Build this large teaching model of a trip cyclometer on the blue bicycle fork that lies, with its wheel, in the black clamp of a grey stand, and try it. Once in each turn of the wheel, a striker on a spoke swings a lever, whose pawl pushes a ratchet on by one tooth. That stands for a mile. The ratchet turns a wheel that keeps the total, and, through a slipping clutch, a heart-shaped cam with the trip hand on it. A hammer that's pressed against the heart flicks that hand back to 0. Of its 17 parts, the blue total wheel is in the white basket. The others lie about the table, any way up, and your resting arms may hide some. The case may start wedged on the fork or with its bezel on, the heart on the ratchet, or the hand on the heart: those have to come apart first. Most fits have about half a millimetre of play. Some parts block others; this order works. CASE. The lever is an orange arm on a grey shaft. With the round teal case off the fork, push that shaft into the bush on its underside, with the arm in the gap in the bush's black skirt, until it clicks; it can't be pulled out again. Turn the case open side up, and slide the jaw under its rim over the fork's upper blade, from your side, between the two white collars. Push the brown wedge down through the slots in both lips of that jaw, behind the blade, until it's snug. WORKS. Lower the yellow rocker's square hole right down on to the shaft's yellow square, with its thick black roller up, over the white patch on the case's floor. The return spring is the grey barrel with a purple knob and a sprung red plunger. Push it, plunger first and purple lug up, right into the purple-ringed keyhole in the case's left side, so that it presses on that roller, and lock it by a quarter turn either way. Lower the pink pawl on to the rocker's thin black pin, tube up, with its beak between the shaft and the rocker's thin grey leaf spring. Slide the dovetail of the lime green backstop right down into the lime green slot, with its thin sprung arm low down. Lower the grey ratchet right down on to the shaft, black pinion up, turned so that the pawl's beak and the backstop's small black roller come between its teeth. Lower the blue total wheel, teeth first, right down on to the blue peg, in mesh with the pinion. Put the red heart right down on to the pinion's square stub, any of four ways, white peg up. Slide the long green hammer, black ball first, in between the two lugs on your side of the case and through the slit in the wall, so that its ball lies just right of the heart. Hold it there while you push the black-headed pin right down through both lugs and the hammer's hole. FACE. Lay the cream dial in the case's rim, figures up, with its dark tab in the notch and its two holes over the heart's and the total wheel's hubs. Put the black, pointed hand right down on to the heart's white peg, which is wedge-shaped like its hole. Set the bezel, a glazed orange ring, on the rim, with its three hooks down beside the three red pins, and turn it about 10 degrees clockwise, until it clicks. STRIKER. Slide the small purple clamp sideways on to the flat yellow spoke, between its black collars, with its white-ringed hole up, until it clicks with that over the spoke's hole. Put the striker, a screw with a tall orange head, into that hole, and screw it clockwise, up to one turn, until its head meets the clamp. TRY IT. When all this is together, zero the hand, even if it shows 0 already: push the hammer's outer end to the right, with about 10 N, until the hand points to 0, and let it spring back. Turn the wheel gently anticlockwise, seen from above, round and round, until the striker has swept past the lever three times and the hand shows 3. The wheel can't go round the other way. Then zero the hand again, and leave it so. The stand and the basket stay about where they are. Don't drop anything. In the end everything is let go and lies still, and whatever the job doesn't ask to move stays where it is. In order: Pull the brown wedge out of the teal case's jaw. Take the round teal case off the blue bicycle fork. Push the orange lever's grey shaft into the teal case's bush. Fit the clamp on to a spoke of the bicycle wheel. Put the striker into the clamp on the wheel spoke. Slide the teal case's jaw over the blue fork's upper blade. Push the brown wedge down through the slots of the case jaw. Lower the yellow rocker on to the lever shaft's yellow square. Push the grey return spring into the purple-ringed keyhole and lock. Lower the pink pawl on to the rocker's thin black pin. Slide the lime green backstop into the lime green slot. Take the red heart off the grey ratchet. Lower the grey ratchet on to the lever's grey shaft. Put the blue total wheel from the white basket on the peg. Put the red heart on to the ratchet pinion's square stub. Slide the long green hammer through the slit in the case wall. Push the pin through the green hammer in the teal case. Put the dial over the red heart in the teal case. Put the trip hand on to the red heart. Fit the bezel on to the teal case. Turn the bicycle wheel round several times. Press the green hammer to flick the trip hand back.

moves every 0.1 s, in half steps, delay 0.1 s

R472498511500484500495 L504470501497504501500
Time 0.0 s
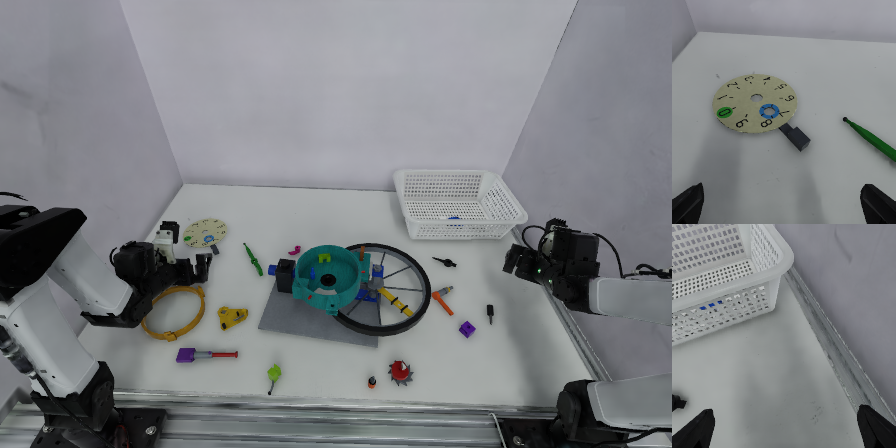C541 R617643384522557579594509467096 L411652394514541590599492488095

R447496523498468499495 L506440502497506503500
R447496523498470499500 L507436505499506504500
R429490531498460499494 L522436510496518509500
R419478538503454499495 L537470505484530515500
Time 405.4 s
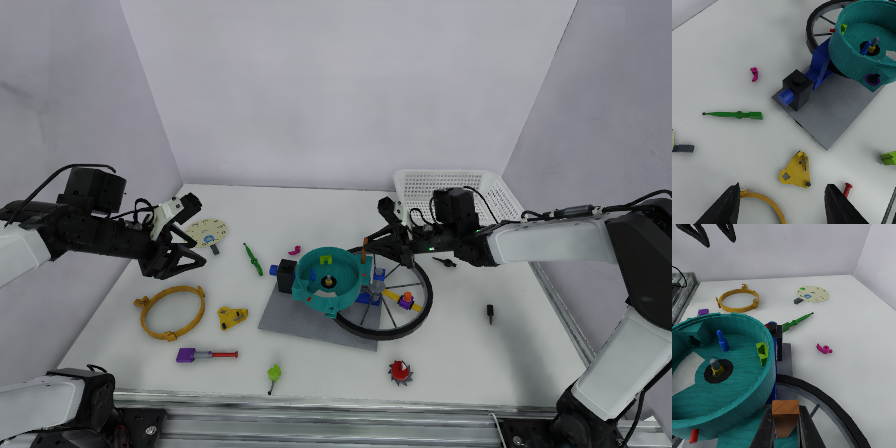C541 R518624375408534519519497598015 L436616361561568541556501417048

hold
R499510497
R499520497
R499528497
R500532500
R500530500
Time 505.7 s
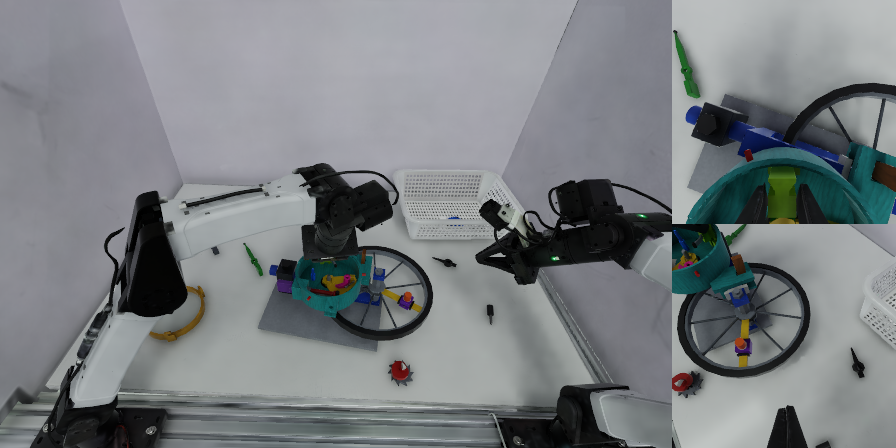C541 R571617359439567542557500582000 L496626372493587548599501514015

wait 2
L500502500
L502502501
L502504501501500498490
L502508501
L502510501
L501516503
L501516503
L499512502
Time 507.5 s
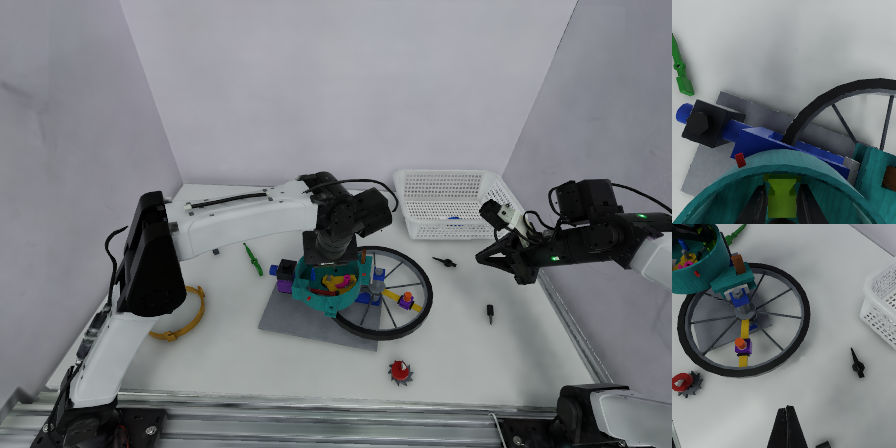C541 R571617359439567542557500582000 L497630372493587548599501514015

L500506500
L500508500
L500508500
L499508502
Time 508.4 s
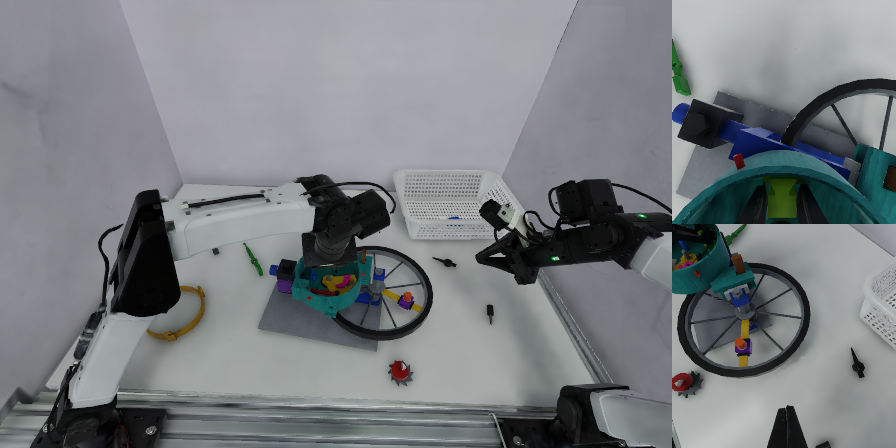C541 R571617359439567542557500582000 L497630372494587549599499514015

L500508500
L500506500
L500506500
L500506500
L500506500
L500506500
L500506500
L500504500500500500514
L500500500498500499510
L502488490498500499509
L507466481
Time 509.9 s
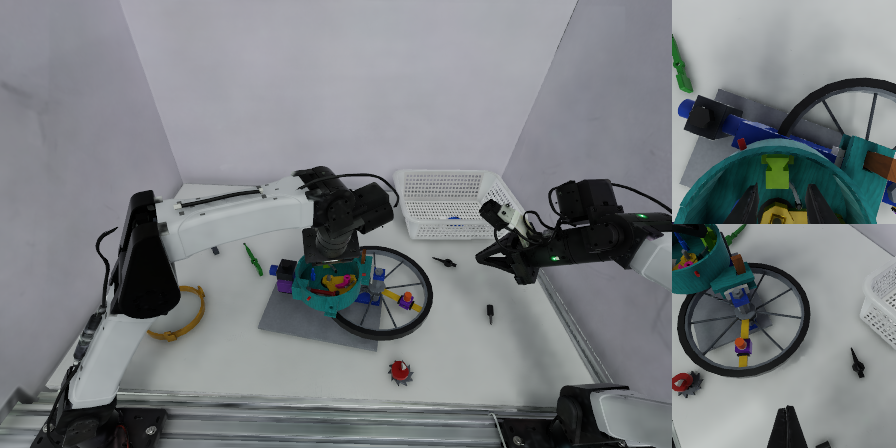C541 R571617359439567542557500582000 L498624369497587549599496513025

L487490482497498507500
L488496491498498506500
L493492495
L495492496
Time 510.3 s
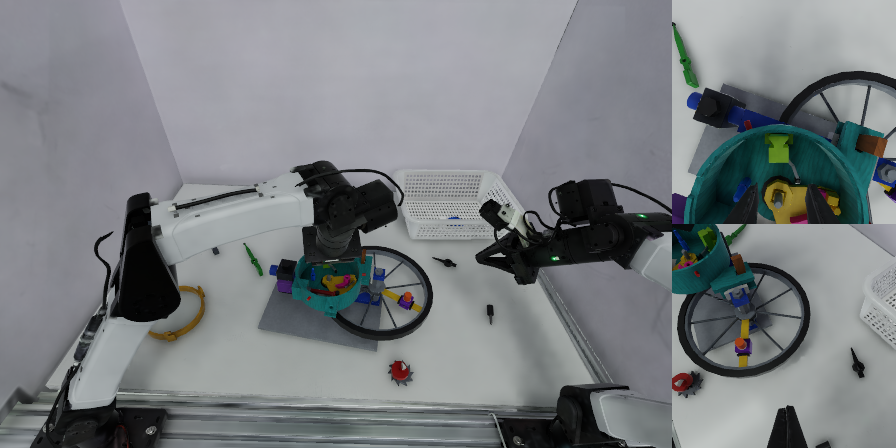C541 R571617359439567542557500582000 L498622367495587548599498513025

L497492497
L501492498
L503492499
L503496499
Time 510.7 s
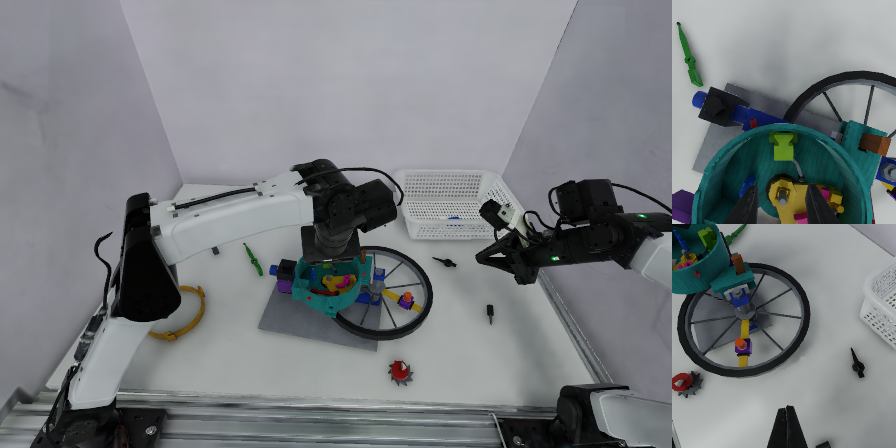C541 R571617359439567542557500582000 L497621366495588548599499514025

hold
hold
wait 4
R485506494496492494515 L474494514493508502500
R468514488492482486515 L449490528487516501500
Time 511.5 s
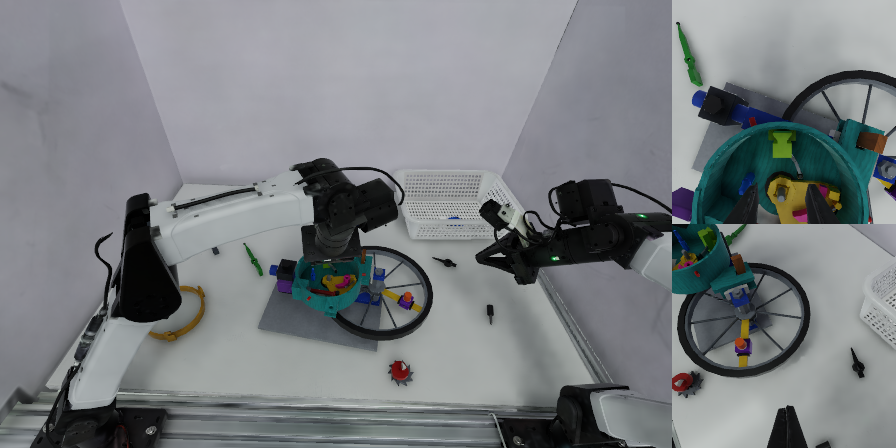C541 R571617359439567542557500582001 L498621366495588548599498514025

R456520486488478481513 L429484535481524499500
R451520482488472476515 L414468540479530492500
R456518479489474472514 L413450538483534483500
R463518480491476473509 L428448526486538480500
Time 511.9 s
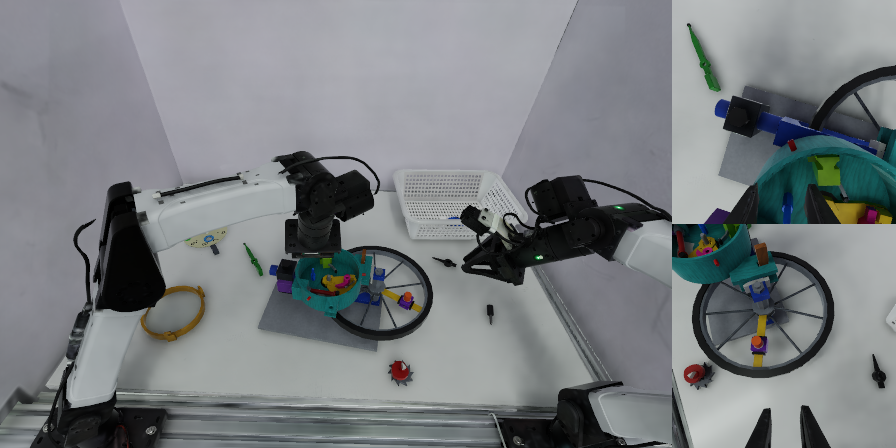C541 R564620356439573531547502588024 L486623371493592539600504507025

R463522473492474471514 L433458518487544478500
R464524471492472469514 L435468514489550479500
R469520473493474472509 L443478509491546479500
R471520470496472471500 L438474505496548477500
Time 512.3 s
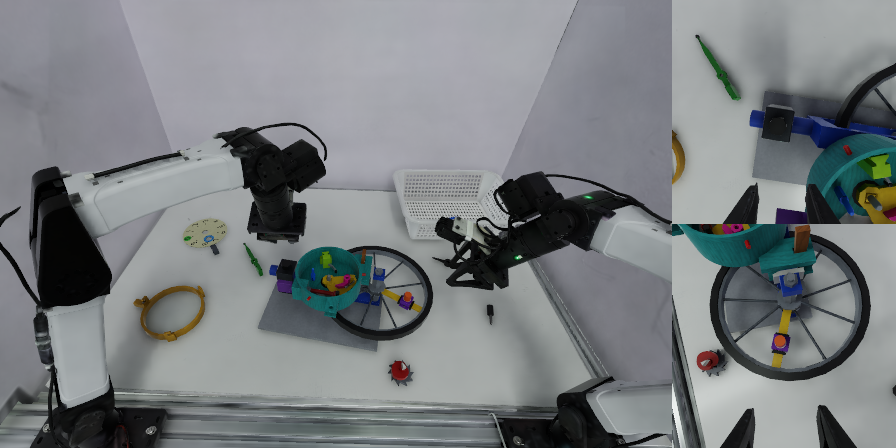C541 R556623352445582517532502595041 L471619374504595530600498491025

R473522464497470469500 L440468501502552473500
R480518469500474472500 L454472498504546474500
R475520463499470470500 L450470496511550472500
R476522461500468466500 L452472492516554470500
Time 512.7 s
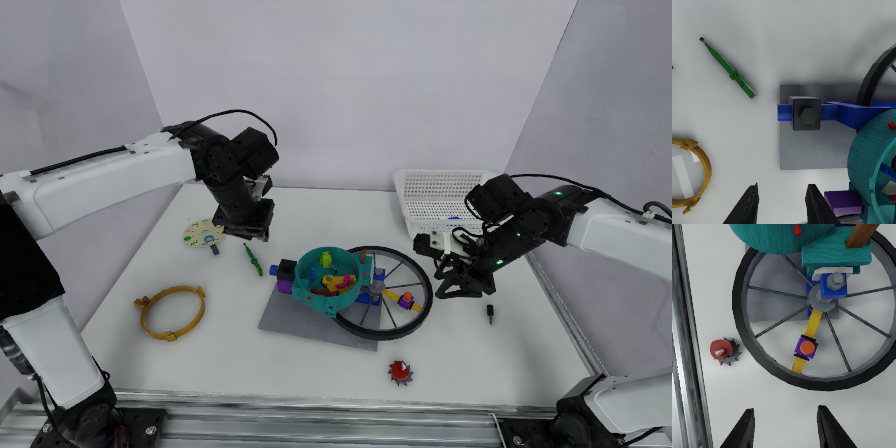C541 R552626347452587509520500598041 L461617374514595526597492478025

R466528453501460462500 L444480483520558469500
R466532449502458460500 L440476484527560468500
R472538451503458458500 L453474482535560468500
R473538453503458458500 L461476479541562471500
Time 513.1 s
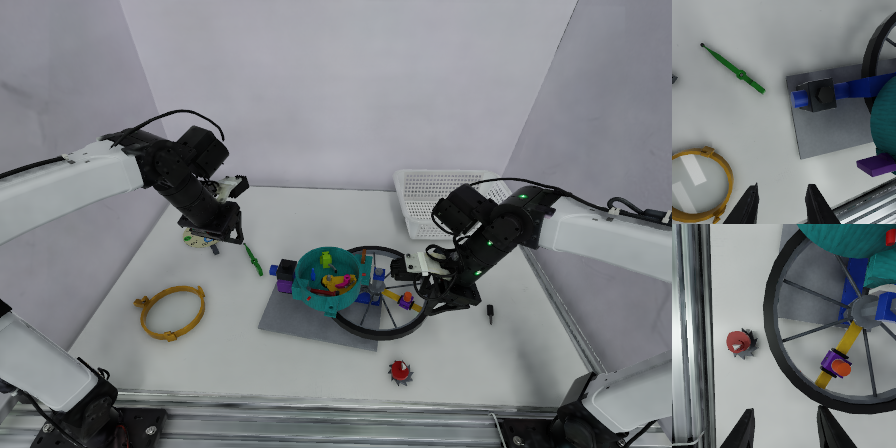C541 R545630340465594501499499600041 L448617371528592526590484459025

R475546454505458459500 L471482476545560472500
R475552452505456459500 L472482477549560473500
R483558453508458462500 L481484478550556476500
R490556460509462465500 L490482481548550480500
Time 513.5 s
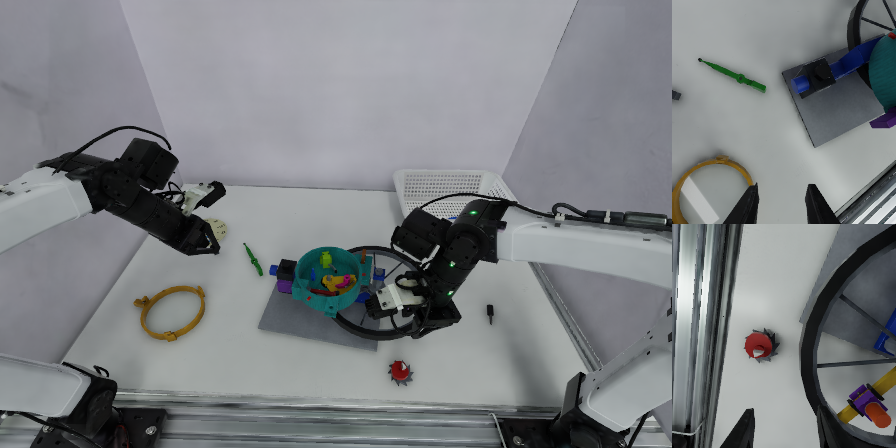C541 R539638332482598495477501597041 L439617366542585531578483440025

R497548469511468472500 L499484487545544483500
R501544479510476478500 L504484491540538485500
R504540489508482484500 L504484495535532486500
R509540493506488485500 L506484496533528487500
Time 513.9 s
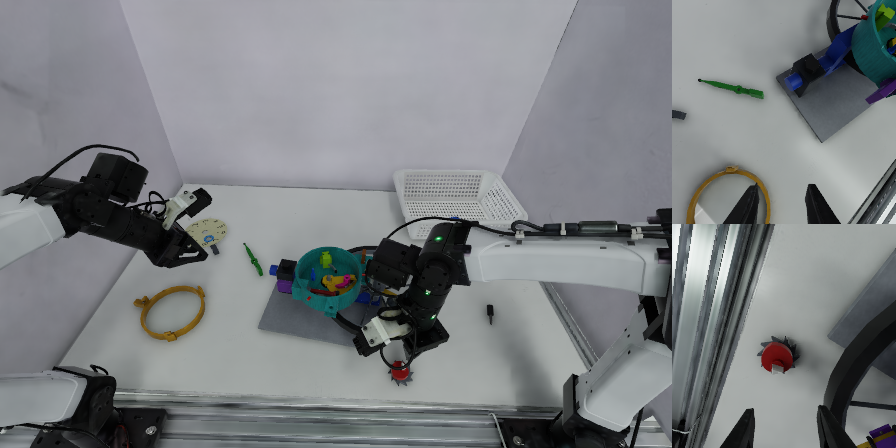C541 R536644326494600496462501593041 L436618363550579536567490427025

R513540494505490487500 L508484497528524487500
R514538492504490489500 L510486497526520488500
R512534492504490489500 L509486499523518490500
R510532491504492491500 L507488498521516489500
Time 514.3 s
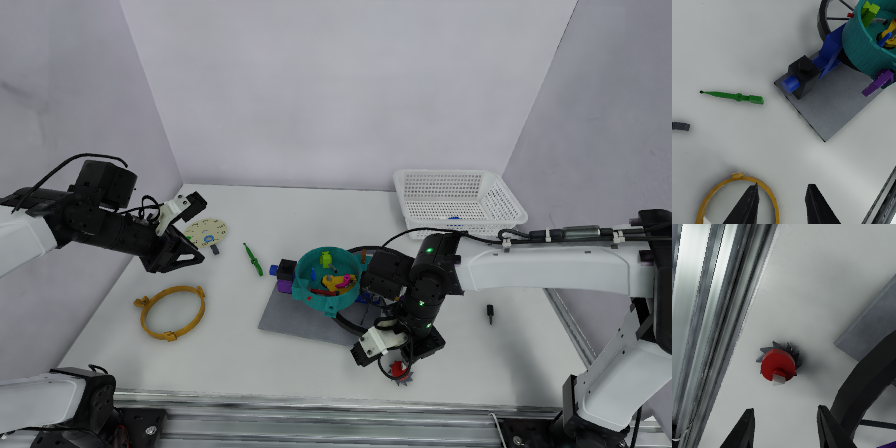C541 R536648325496600497459501591041 L435618362554575538562495422025

R509532493502492488500 L507486498521516489500
R512532492502492488500 L505486498521516489500
R513526494502494490500 L509486499519514490500
R515520495502494490500 L510486502517512489500
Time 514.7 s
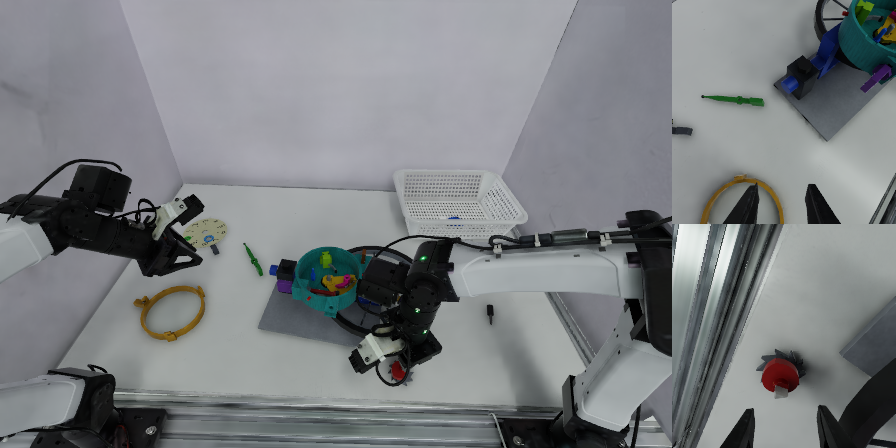C541 R535651324498600497457501590041 L434618361555573539560498420025

R517514496501494492500 L512486502512512490500
R517512496501494492500 L510486502512510490500
R517512496502496490500 L510486502512510490500
R517512496502496490500 L510488502510508491500
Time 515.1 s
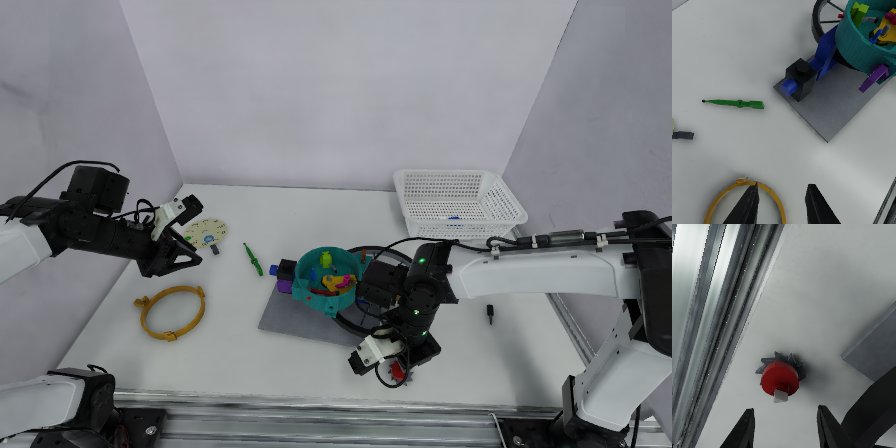C541 R535652324498600498457501590041 L434617361557572540558499419025

R514510497501496492500 L509490499507506492500
R512508496500498494500 L506492500504504495500
R510504497
R505502498
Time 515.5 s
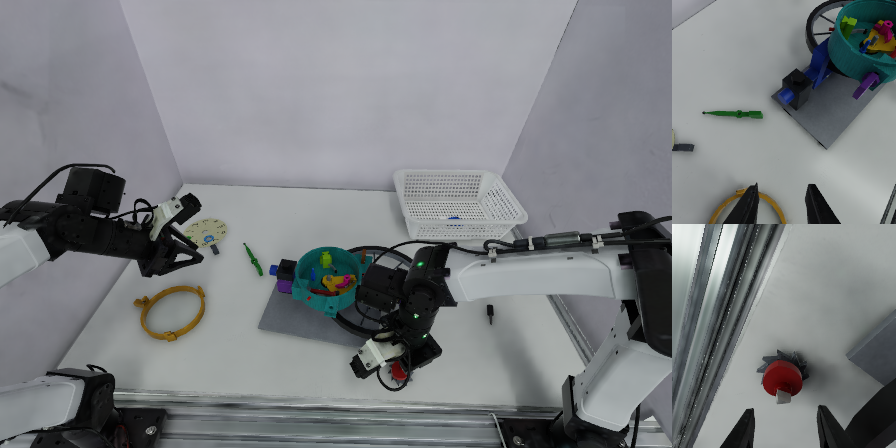C541 R536653324500600499455501589041 L436616361561568541555501417025

hold
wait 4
R504510500
R504520501500504500500
R504530501
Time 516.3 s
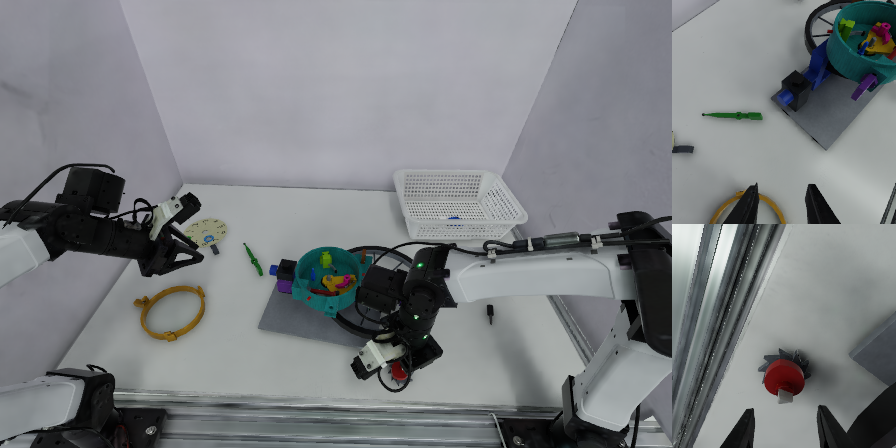C541 R537653324501600498455502589041 L436616361561567541555501417025

R498534506501506503500
R488524510502506505500
R485514511503506508500
R482506513505506508500
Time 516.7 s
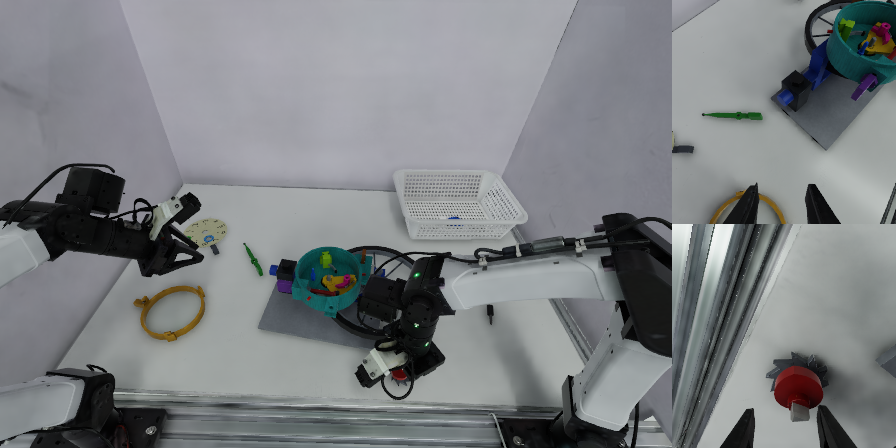C541 R539658323505600497455505589041 L436616361561567541555501417025

R485502511503506508500
R486502510503506508500
R488504510503504508500
R488508510504504506500
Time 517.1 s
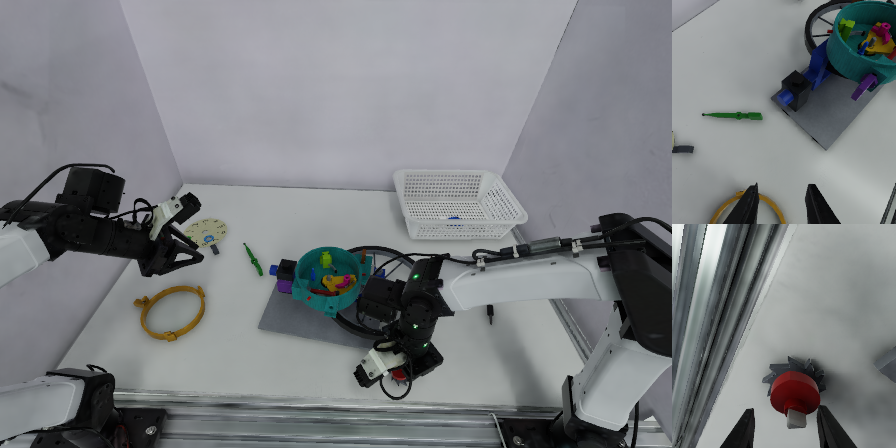C541 R539659323504600497456504590041 L436616361561567541555501417025

R488510508502504505500
R488512510502504505500
R488512508502504505500
R488512508504504506500
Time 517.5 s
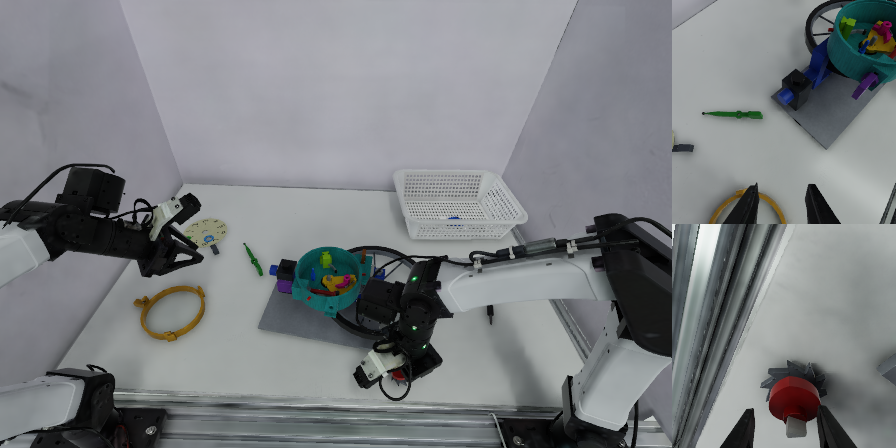C541 R539661323504600497456504590041 L436616361561568541555501417025

R488512508503504508500
R488514508503504508500
R491518507502504505500
R491522507502504505500
R491522507502504505500
R491522507502504505500
R491522507502504505500
R491522507502504505500
R491522507502504505500
R491522507502504505500
R491520507502504505500
R491522507502504505500
R491522507502504505500
R491522507502504505500
R491522507502504505500
R491522507502504505500
R491522507502504505500
R491516507502504505506
R491510507502504505506
R491504507502504505506
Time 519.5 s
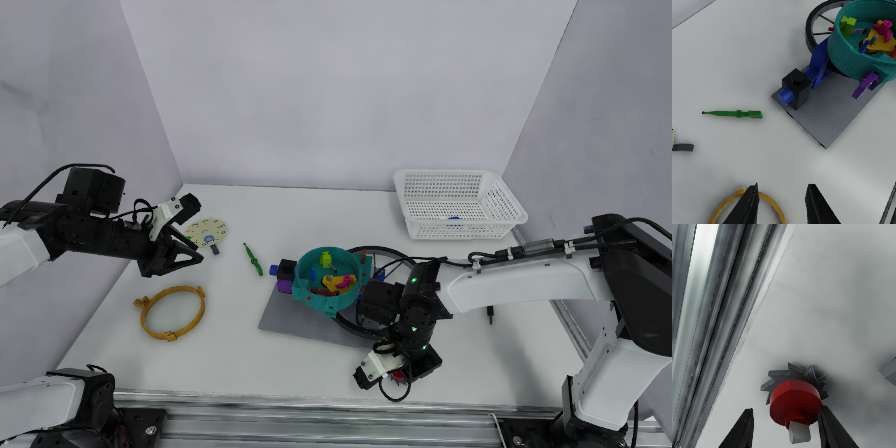C541 R539661323504600497455504589045 L436616361561568541555500417025

R490500509502506505500
R490494509502506505500
R489490511503506508500
R487492512503506508500
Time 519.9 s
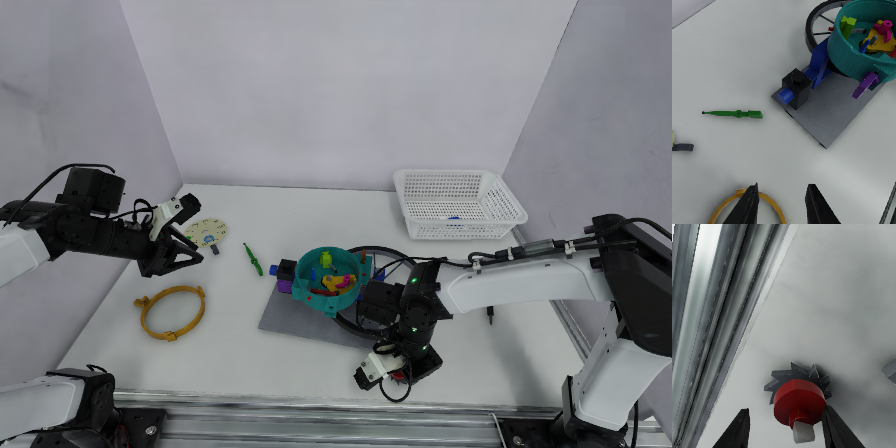C541 R539661323504600497456504589048 L436616361561568541555500417025

R487496512503506508500
R486500510503504508500
R486504510503504508500
R487506512503504508500
R488510510503504508500
R489512511503504508500
R488516508503504508500
R489518511503504508500
R488522508502504505500
R489522511502504505500
R488522508502504505500
R489522511502504505500
R488522510502504505500
R488522510502504505500
R488522508502504505500
R489522511502504505500
R489522511502504505500
R489522511502504505500
R488522508502504505500
R488522508502504505500
R488522508502504505500
R489522511502504505500
R489514511502504505500
R489506511502504505500
R488498508502504505500
R488490508502504505500
R488482510502504505500
R487474512503506508500
R487474512503506508500
R487476512503504508500
R485476511503504508500
R485476511503504508500
R485476511503504508500
R485476511503504508500
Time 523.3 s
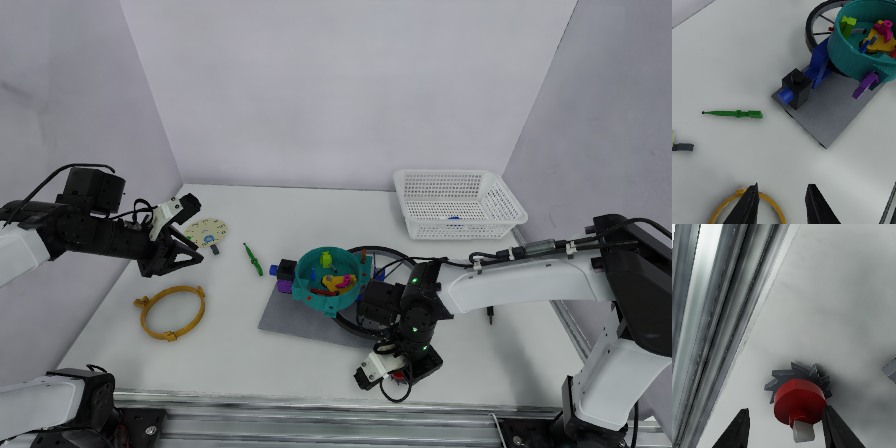C541 R539660323504600497456504589048 L436616361561568541556500417025

R486478510503504508500
R486480508503504508500
R492486505502504505500
R497494503
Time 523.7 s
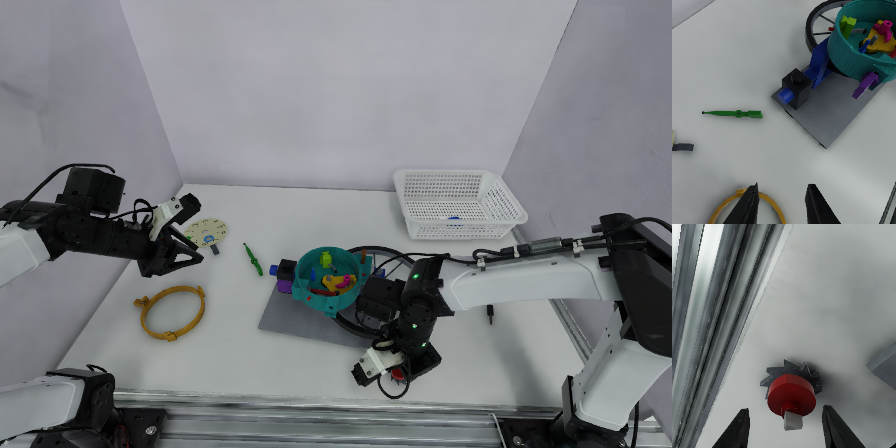C541 R538658324502600499456502590048 L436616361561568541556500417025

hold
hold
hold
R502506501
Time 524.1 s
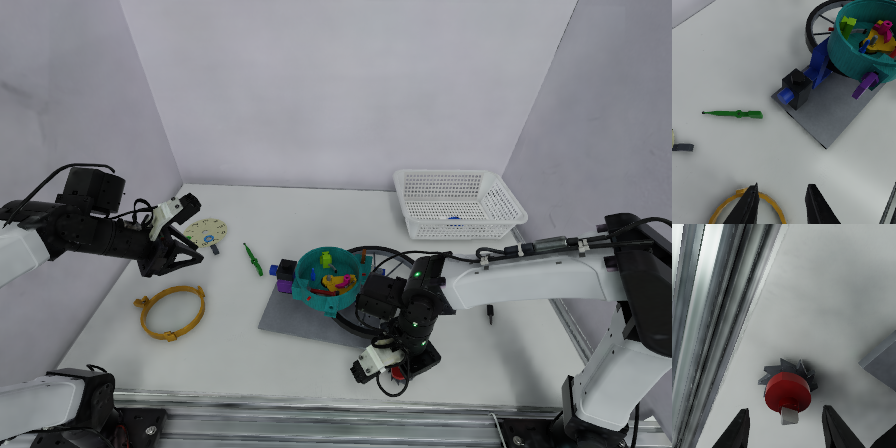C541 R537657324501600499457501590048 L436616361561568541556500417025

R502510501
R502512501
R502516501
R502520501
R502522501
R502526501
R504530500
R507532498
R508534497
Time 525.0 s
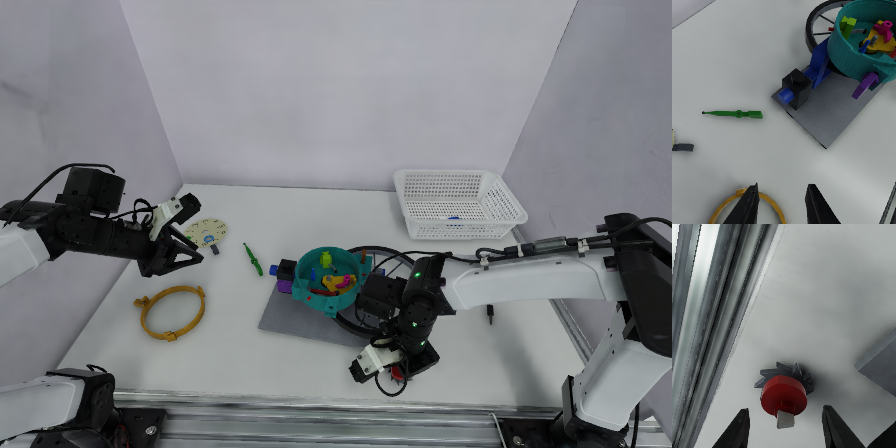C541 R536658324499600500457500590048 L436616361561568541556500417025

R508536497
R507536498
R507538498
R508540497
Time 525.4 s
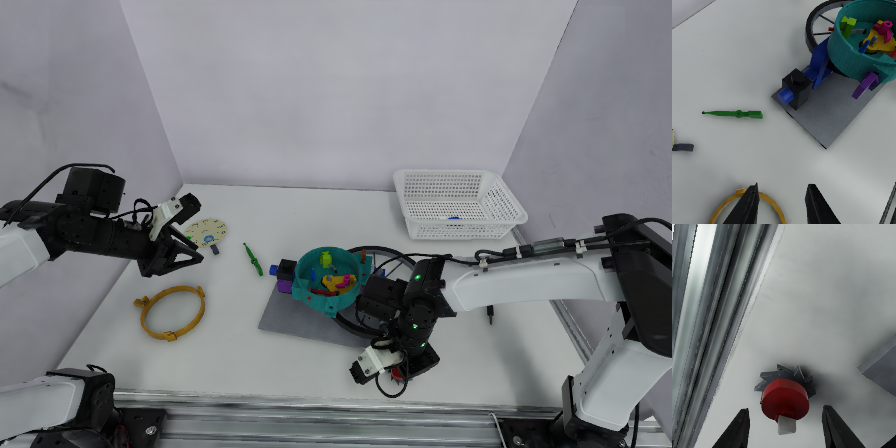C541 R536659324499600500457500590048 L436616361561568541556500417025

R510536497498498495500
R510532497498498495500
R510528497
R510528495498498495500
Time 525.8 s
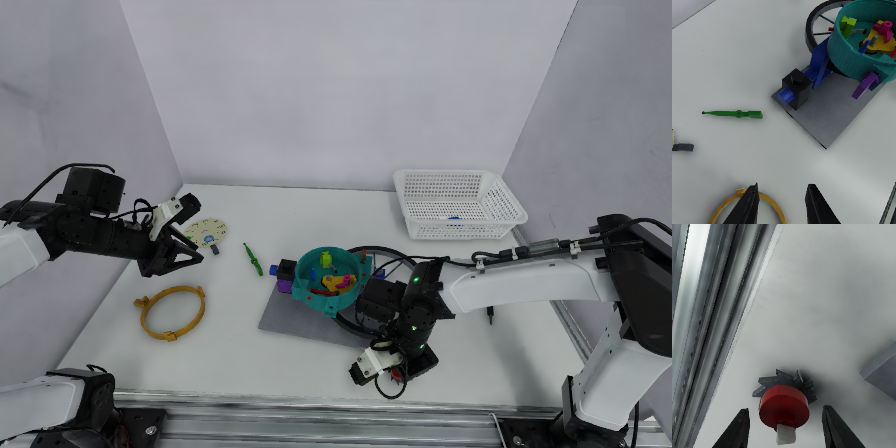C541 R536660324499600500457500590048 L436616361561568541556500417025

R510528495498498495500
R510524497498500495500
R504514500
R500504500
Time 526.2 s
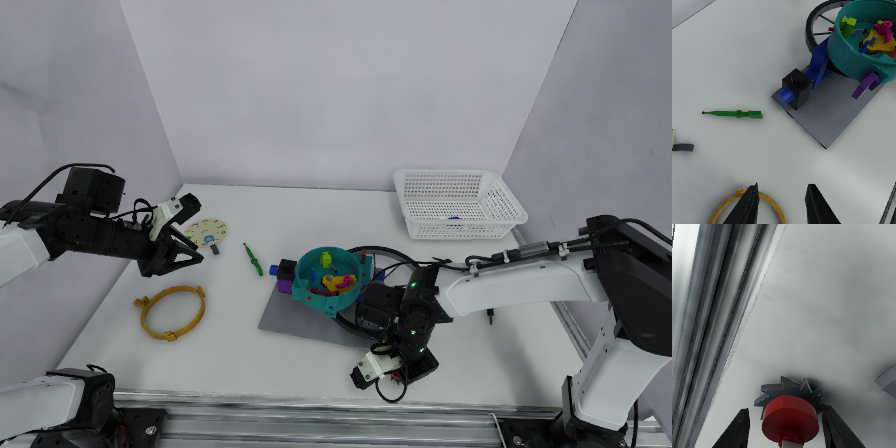C541 R537663324501600499457502590048 L436616361561568541556500417025

hold
hold
hold
R502500501500498500460
